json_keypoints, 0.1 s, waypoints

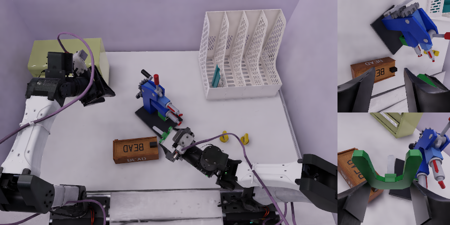R 192 -10 178, 65 76 -3, 73 -61 30, 64. L 316 194 259, 55 -44 -70, 8 -82 57, 46. Camera -165 16 952, 51 -4 -86, -4 -100 2
{"right": {"points": [114.0, -101.2, 181.0, 161.5, 15.6, 165.1, 222.5, -35.7, 190.7]}, "left": {"points": [249.0, 246.7, 343.6, 318.1, 166.7, 278.0, 313.1, 220.4, 240.2]}}

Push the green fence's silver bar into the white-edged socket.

{"right": {"points": [108.5, -136.9, 127.8, 171.2, -33.1, 102.8, 214.7, -76.0, 109.4]}, "left": {"points": [259.0, 259.4, 315.5, 336.1, 191.9, 244.8, 346.4, 254.6, 227.0]}}
